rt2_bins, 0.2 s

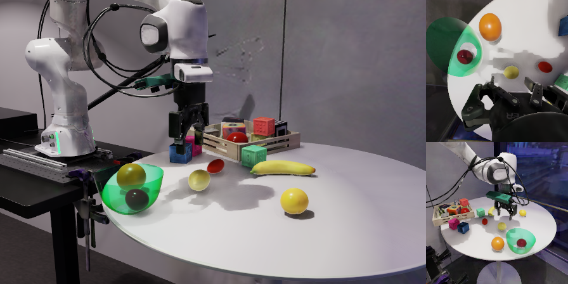R 603 -126 113, -1 2 -100, -12 99 2, 83. Camera 1177 -891 375, -54 81 -25, 83 55 0

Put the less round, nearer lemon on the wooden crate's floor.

0 130 135 124 128 128 128 15
